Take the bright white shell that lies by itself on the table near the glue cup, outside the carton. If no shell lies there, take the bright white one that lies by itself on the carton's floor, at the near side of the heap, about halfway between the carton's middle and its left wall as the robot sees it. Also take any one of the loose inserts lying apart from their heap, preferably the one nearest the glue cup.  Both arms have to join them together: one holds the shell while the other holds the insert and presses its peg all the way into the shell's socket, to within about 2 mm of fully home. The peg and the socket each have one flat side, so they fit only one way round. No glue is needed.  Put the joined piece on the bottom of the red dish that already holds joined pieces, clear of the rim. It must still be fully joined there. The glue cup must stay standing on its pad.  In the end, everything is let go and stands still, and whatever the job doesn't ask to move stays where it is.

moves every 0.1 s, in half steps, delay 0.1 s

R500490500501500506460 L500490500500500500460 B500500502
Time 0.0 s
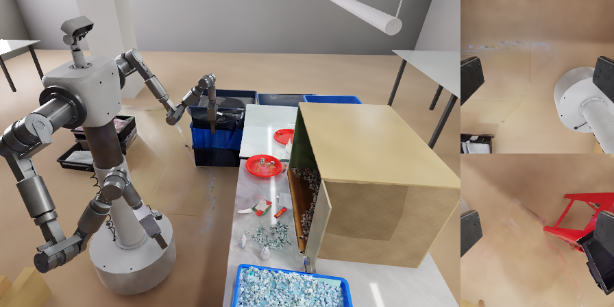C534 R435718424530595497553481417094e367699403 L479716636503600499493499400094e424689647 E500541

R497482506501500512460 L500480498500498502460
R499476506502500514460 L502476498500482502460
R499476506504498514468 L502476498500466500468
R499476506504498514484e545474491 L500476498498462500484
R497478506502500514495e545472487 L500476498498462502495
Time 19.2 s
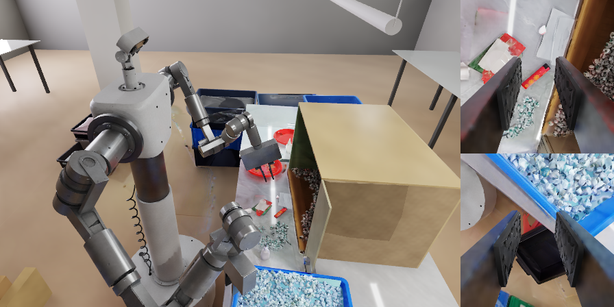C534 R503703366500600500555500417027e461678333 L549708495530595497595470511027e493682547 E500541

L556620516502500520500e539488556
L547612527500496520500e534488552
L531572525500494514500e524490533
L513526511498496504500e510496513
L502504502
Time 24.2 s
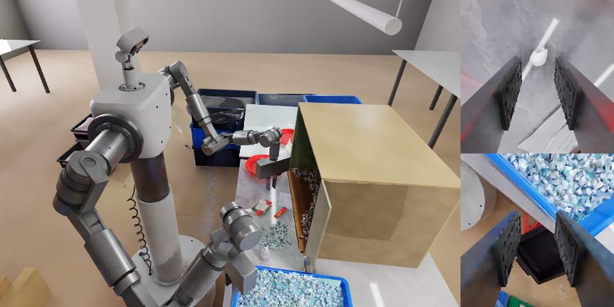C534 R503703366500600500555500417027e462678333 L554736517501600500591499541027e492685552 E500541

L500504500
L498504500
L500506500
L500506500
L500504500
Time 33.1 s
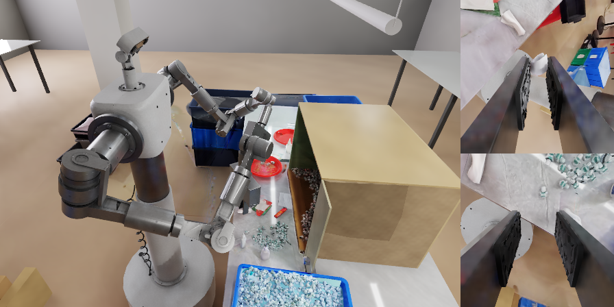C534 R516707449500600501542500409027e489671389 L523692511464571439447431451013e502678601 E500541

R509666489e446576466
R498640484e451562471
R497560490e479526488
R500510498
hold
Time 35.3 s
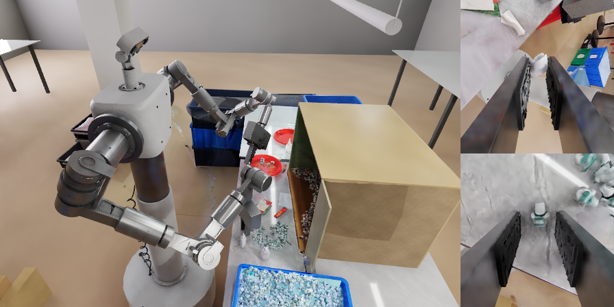C534 R519736448500600500541500409027e477685389 L523692511464571439447431451013e502678601 E500541

R500504500
R500504500e489508511
R500506500e489510513
R498506502
hold
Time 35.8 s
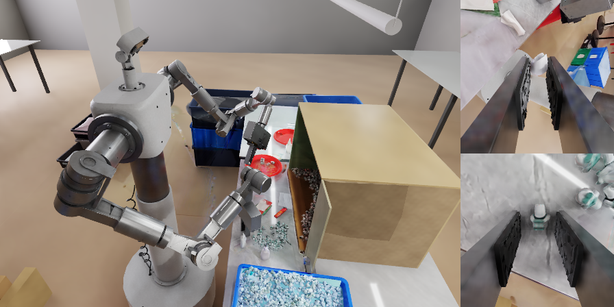C534 R519738448500600500541500409027e476686390 L523692511464571439447431451013e502678601 E500541

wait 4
R498500498
R498498496
R498500496
R498502496500498500500
R498504496
hold
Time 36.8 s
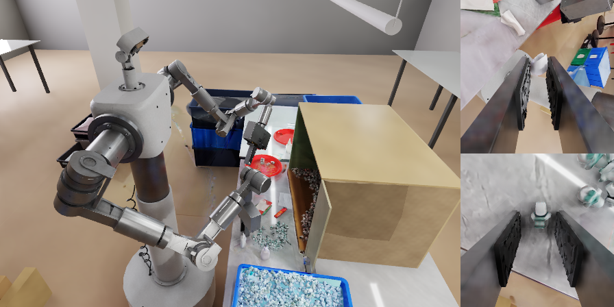C534 R518738447500600500542500409027e475687390 L523692511464571439447431451013e502678601 E500541

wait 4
R500502500
R500502500500500500495
R500500500500500500495
R500500500500500500490
R500502500500500500490
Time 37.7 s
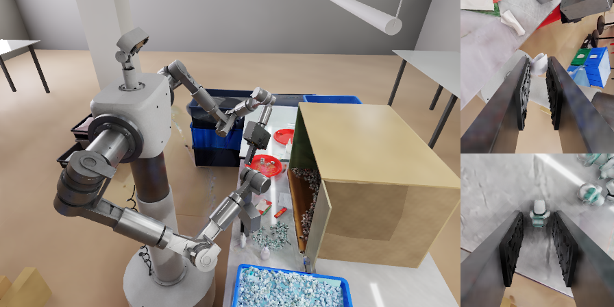C534 R518738447500600500542500409017e475687390 L523692511464571439447431451013e502678601 E500541

R500502500500500500491
R500500500500500500492
R500500500500500500493
R500500500500500500495
R500500500500500500495
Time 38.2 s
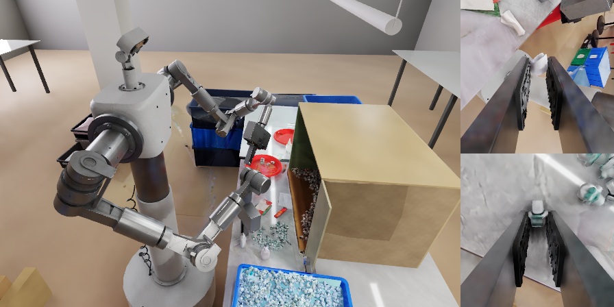C534 R518738447500600500542500409014e475687390 L523692511464571439447431451013e502678601 E500541

R500488500500500500505
R500476500
R500474500500484500500
R500474500500466500500
R502476500500464500500e512488503
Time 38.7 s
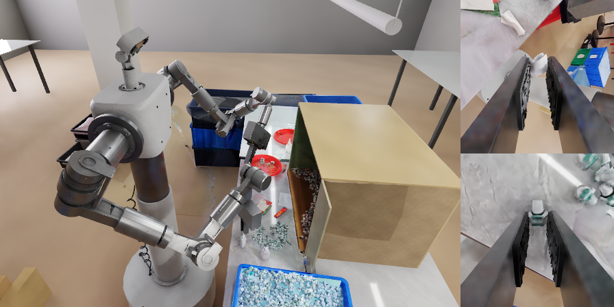C534 R518733447500600500557500418014e478684389 L523692511464571439447431451013e502678601 E500541

R502476500498464500500e511490505
R500476500500464500500
R500474500500464500500
R500474502500464500500
R500476500500464500500
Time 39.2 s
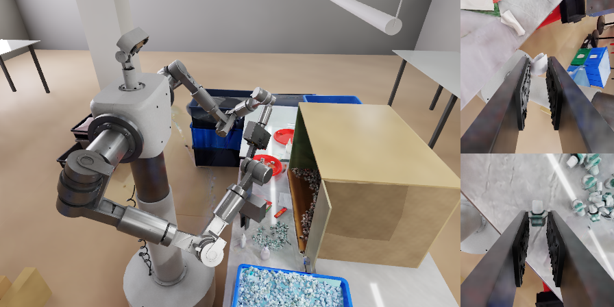C534 R518726448500600500580500440014e481681389 L523692511464571439447431451013e502678601 E500541

R500486500500450500500e506494499
R502496500500436500500e504496498
R500500500500464500500
hold
hold
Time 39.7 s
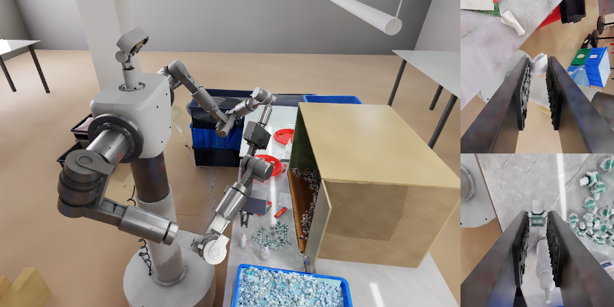C534 R518725448499600499596500472014e483679388 L523692511464571439447431451013e502678601 E500541

hold
R500502504502498500500e500502498
R506502515506492497500e498504496
R513504529511482493500e496506496
R517504542517474490500e493508493
R518504554521468488500e493508491
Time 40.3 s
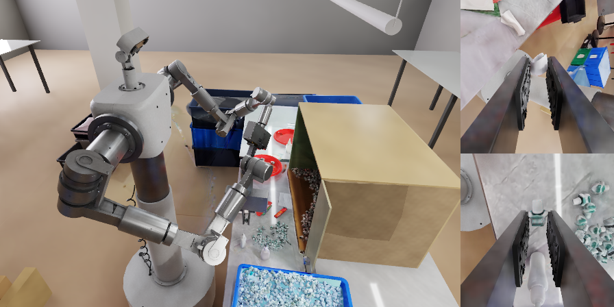C534 R521725454504600508599497484014e482680387 L523692511464571439447431451013e502678601 E500541

R521500566524462483500e493510491
R524494574526458479500e491510491
R525486580527456475500e491512489
R525478584529454473500e489512489
R523470584529454469500e489512487
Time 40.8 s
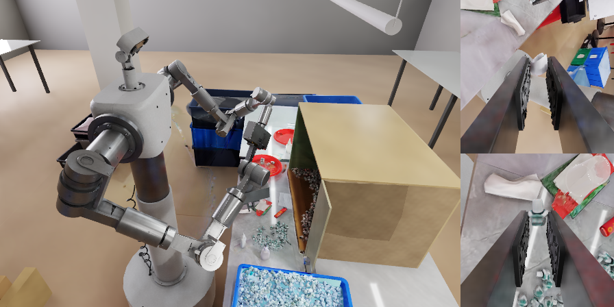C534 R527722475516592537594475523014e480682384 L523692511464571439447431451013e502678601 E500541

R521462582528458465500e486514485
R519454580528460461500e486514485
R516446573528462459500e486514485
R515442565526468459500e486514485
R514442555524474461500e487512487
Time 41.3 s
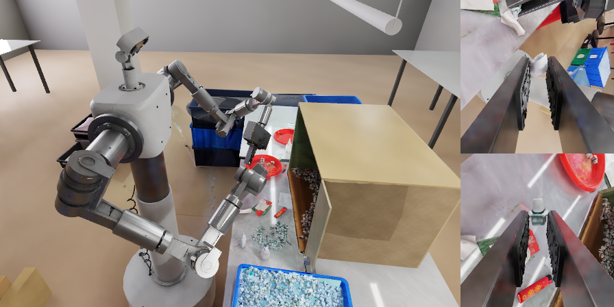C534 R533708496527569567563435542014e477686381 L523692511464571439447431451013e502678601 E500541

R511440547520476462500e489510489
R510444537518482464500e489510491
R507450527515486470500e489508491
R504460520512490477500e493506493
R504468514508494481500e495504494
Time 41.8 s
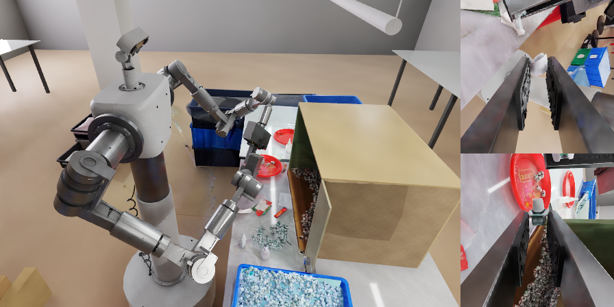C534 R535693505533548581531413539014e474688378 L523692511464571439447431451013e502678601 E500541

R503484506505496489500e496504496
R502494502e498502498
hold
hold
hold
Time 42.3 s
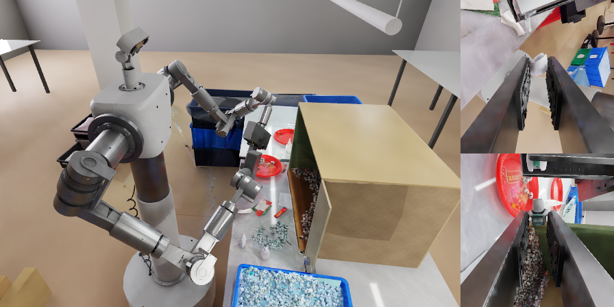C534 R535691506534545583526411537014e474688378 L523692511464571439447431451013e502678601 E500541

hold
R498500502496498502500
R496500504492496505500
R498500504492496505500
R496498504494496503500e504496520
R496498504494498503500e500500522
R496500504494498505500
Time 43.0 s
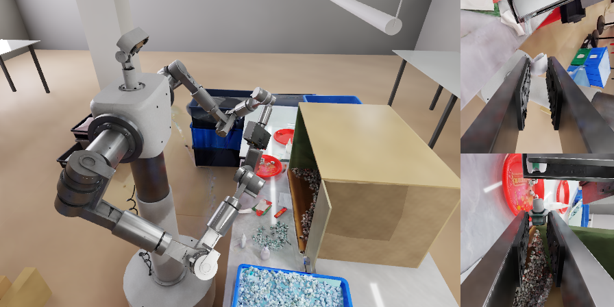C534 R534692507530551581528415544014e477686381 L523692511464571439447431451013e502678601 E500541

R496500504494496505500
R496500504
R496500502e488512517
R494500503e482516518
R494500503
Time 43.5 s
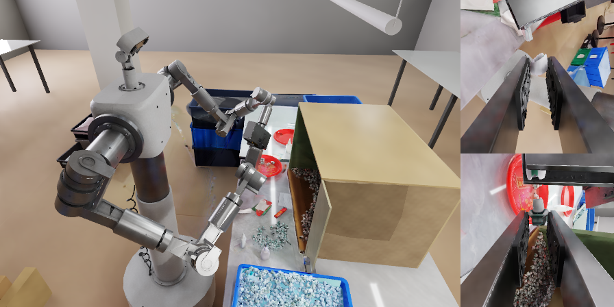C534 R534691508527554580530416546014e477685384 L523692511464571439447431451013e502678601 E500541

R496500502
R496500502
hold
Re491508509
Re493508507
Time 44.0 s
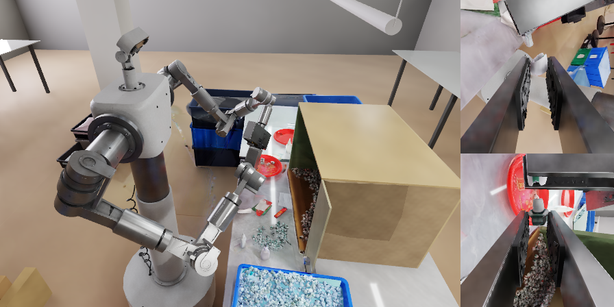C534 R533691508527554580529416546014e476686385 L523692511464571439447431451013e502678601 E500541

hold
hold
hold
hold
R496498500
R492498503
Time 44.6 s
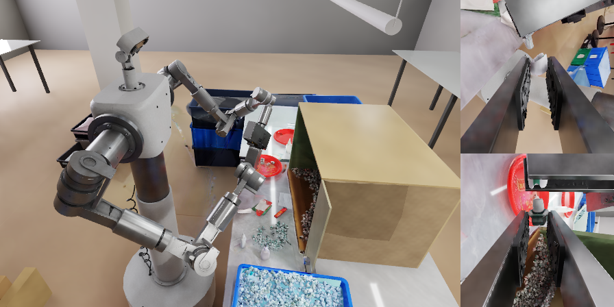C534 R533691508527554580529416546014e475687386 L523692511464571439447431451013e502678601 E500541

R494498503
R494500503
R492500503e487510511
R494502503e485512514
R494502503
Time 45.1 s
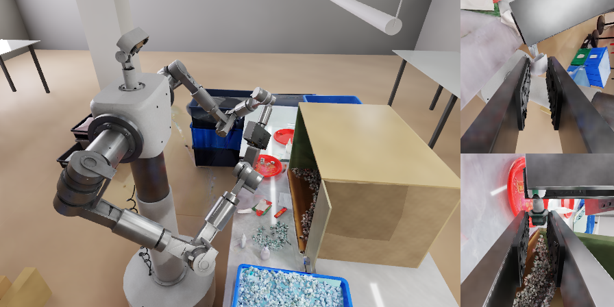C534 R531691509527554580530416546014e474688387 L523692511464571439447431451013e502678601 E500541

R494502503
R494502503
R496500502
R496500502
R496502502
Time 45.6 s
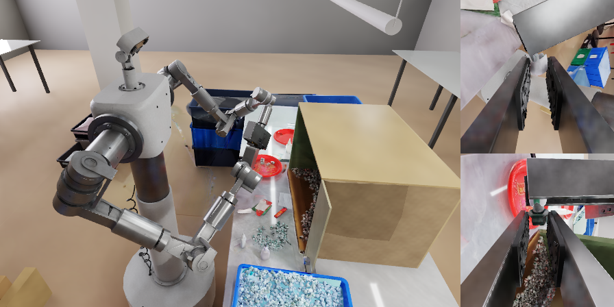C534 R530691509528554580529416546014e473689388 L523692511464571439447431451013e502678601 E500541

R496500502
R496500502
R496500502e489508511
Re489508509
R496502500
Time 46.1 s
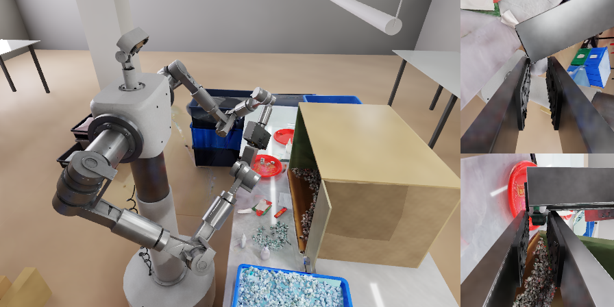C534 R529691510528554580530416546014e472690389 L523692511464571439447431451013e502678601 E500541

R496500500
R496500502
R496502502
R496500502
hold
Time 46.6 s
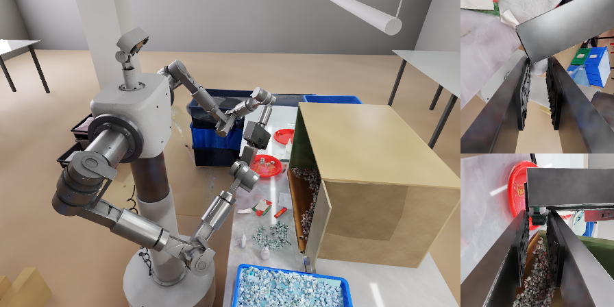C534 R529691510528553580529416546014e471690390 L522692511464571439447431451013e502678601 E500541

hold
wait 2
R498500500500500500517
R498500500500500500517
R498502500500500500505
hold
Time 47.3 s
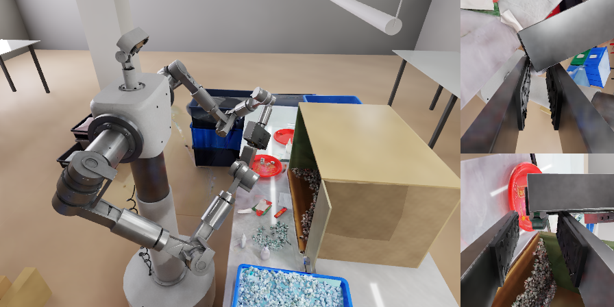C534 R528691510528554580529416546030e471690390 L523692511464571439447431451013e502679601 E500541

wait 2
R503492492
R502484482
R500484480
R504482479
R504482479
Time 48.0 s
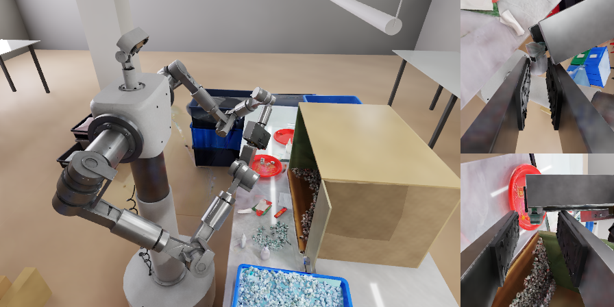C534 R528688507527554580529416546030e472690388 L522692510464571439446431452013e502679601 E500541

R502484480
R501490490
hold
hold
hold
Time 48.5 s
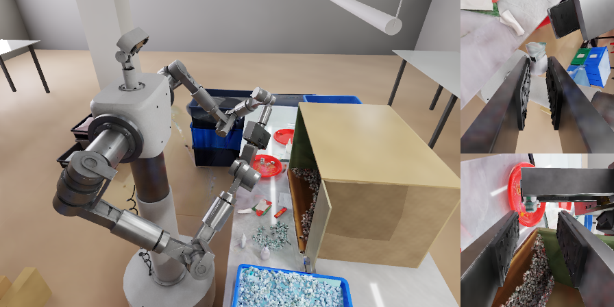C534 R528686505527554580529416546030e473689386 L522692510464571439446431452013e502678602 E500541

L503516510506500497500e500498504
L516556538521500492500e504494516
L533600579541502485500e507486525
L545624616556502480500e508480533
L552622645566504475500e508478539
L556606663566506475500e508476539
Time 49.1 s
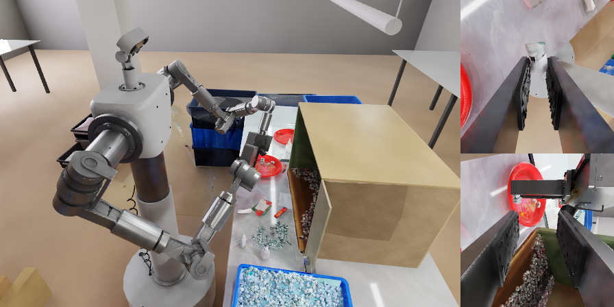C534 R528686505527554580529416546030e473689386 L533721539478595480436470429013e503675608 E500541

L551576657560506477500e504480536
L540548630548504481500e503484528
L525524580529502487500e502490518
L509508529512502497500e501496506
L502502504
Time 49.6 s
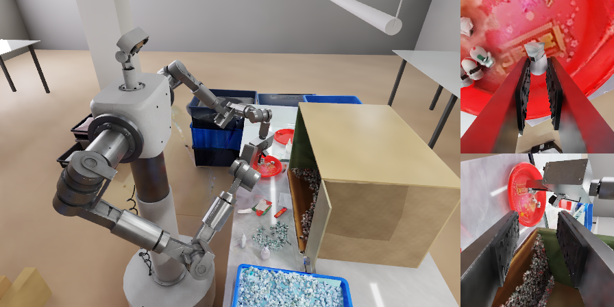C534 R528686505527554580529416546030e473689386 L541730563489599510432500426013e504672614 E500541

hold
hold
hold
L500504502498500496500
L500510502495500494500
L500512502496500496500
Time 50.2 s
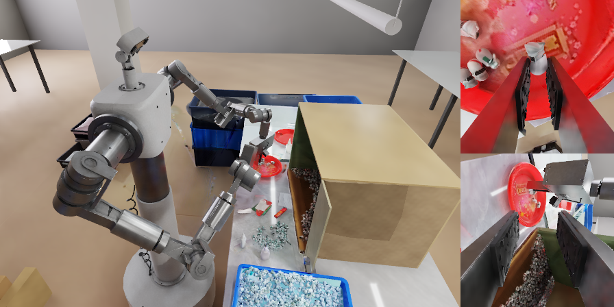C534 R528686504527554580529416546030e473689386 L542730562492599508432501427013e503672615 E500541

L500510500496500496500
L500508500
L498508500498500496500
L500508500
L500508500498500498500
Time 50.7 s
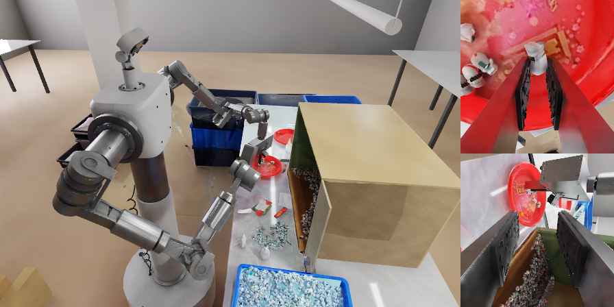C534 R528686504527554580529416546030e473689386 L541733562495600506432501427013e501674618 E500541

L500506500498500496500
L500506502
L500504500498500498500
L500504500
L500504500498500498500
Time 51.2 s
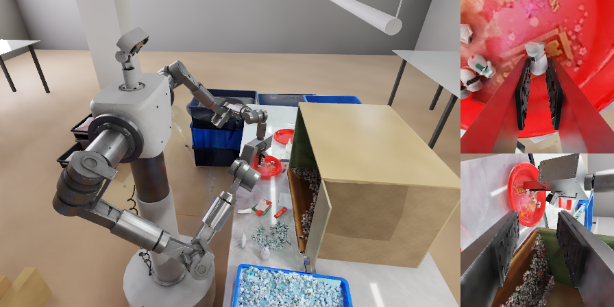C534 R528686504527553580529416546030e473689386 L542734562497600504432501427013e499675619 E500541

L500504500
L500506500498500498500
L500506500
L498506500498500498500
L500504500
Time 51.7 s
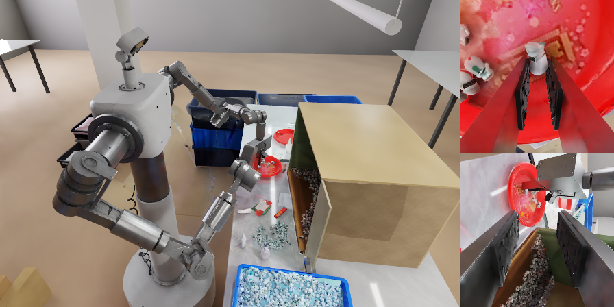C534 R528686504527553580529416546030e473689386 L542735562499600502432500427013e498675621 E500541

L500504500498500498500
L500504500
hold
hold
hold
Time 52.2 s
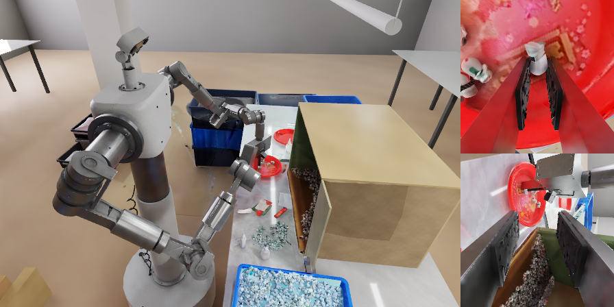C534 R528686504527553580529416546030e473689386 L542736562500600501432500427013e497676622 E500541

hold
L500500500500500498518
L500500500500500498518
L500502500500500500505
hold
hold
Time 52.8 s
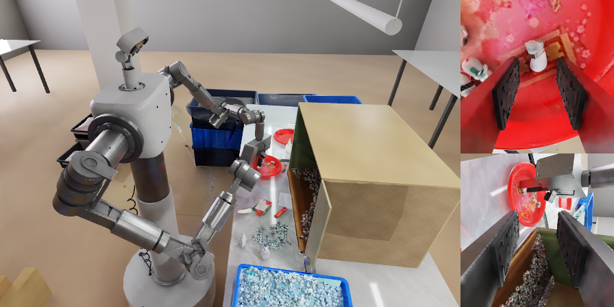C534 R528686504527553580529416546030e473689386 L542736562500600501432501427030e497676622 E500541

hold
L500488500
L500476500
L500474500
L502474500
L500472500
L500472500
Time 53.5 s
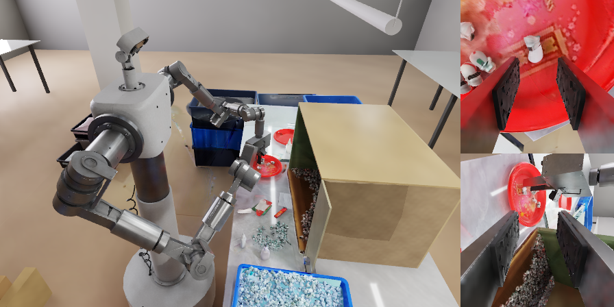C534 R528686504527553580529416546030e473689386 L541730562500600500432500427030e498674622 E500541

L500474500
L500474500
L500484500
L502496500
hold
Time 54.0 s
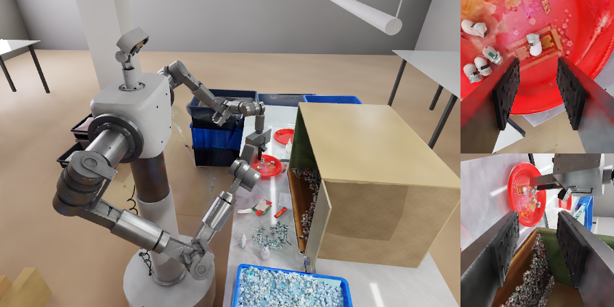C534 R528686504527553580529416546030e473689386 L541725562500600501432500427030e500672622 E500541

hold
hold
hold
hold
hold
